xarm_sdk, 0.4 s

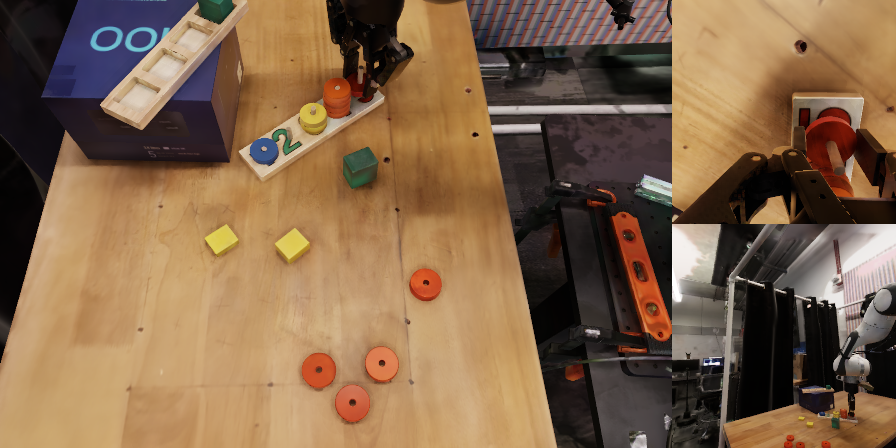R 540 -154 40, 5 6 -100, -70 72 0, 36. Camera 530 328 552, 4 -45 -89, -100 -9 0
arm.set_servo_cartesian([539.5, -153.7, 40.1, 179.9, 4.5, -135.9])
arm.set_gripper_position(371)

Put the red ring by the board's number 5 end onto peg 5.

arm.set_servo_cartesian([537.1, -153.9, 28.1, 179.9, 4.6, -135.6])
arm.set_gripper_position(1)
